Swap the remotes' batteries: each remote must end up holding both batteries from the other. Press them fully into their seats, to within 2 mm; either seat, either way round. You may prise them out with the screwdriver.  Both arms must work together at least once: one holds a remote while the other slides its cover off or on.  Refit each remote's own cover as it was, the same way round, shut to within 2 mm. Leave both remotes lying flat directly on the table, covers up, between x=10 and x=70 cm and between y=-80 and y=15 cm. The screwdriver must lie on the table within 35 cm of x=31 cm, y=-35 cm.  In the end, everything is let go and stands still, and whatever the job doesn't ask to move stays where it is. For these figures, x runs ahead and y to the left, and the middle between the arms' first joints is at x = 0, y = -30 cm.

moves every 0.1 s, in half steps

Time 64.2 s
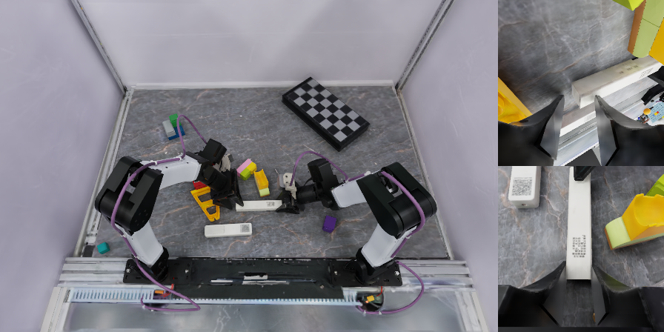C560 R514735347410543499499500600029 L483733346548588500588452504039

L516512505
L520518504
L522522505
L525528505504504500500
L524528504505504502500
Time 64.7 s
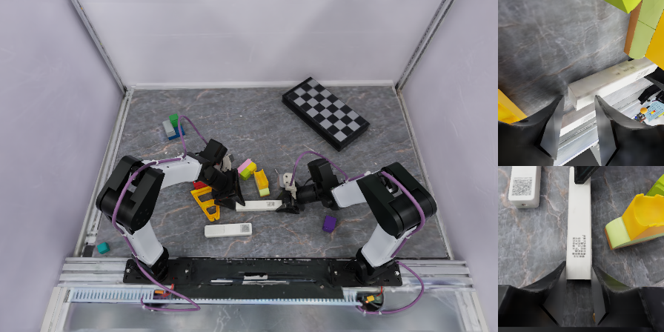C560 R514735347410543499499500600029 L484733346550587499587450505039

L520528504506504504500
L515526504506504504500
L513526504507504505500
L511526504505504506500
L508526503505502506500
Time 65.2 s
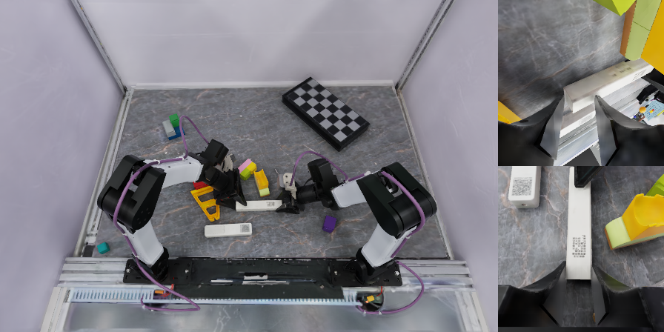C560 R514735347410543499499500600029 L485733346551586499586449504039

L508526503505502506500
L506526504506502504494
L505526502506502499494
L504524503506502495493
L501524502507502492490
L501524502506504490490
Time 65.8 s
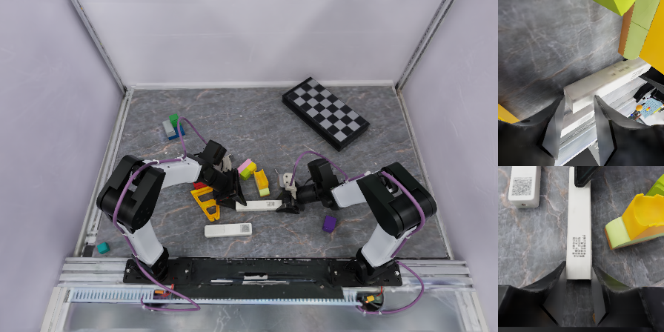C560 R514735347410543499499500600029 L486733346556583500583445505035

L501522502506504490492
L495522503505504493492
L489522501506502495494
L489522501506502495492
L490520503506504495493
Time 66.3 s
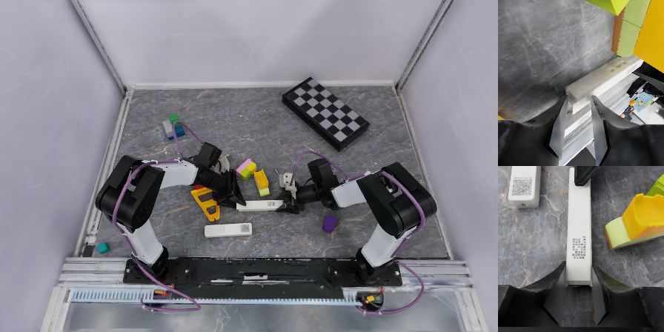C560 R514735347410543499499500600029 L486733346563577500577437505029

L489520501506504495491
L489518501506504495492
L491520500507504496494
L491520500505504502495
L493520499505504506500
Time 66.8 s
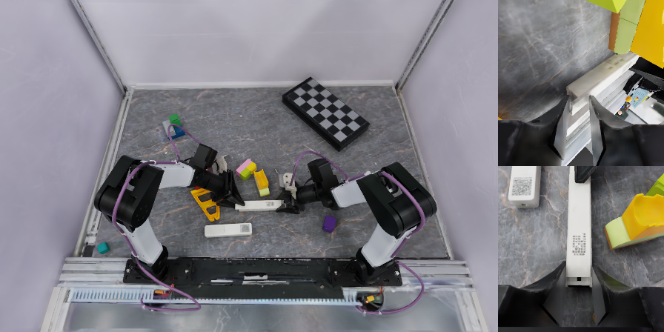C560 R514735347410543499499500600029 L486733346568573501573432505024

L492520502505502506500
L492520502505502506506
L492520502505502506500
L494520501506502508500
L492520502506502508500
L492520502506502508500
L492520502506502508500
L492520502506502508500
L491520500506502508500
L491520500506502508500
L489506501502502504514
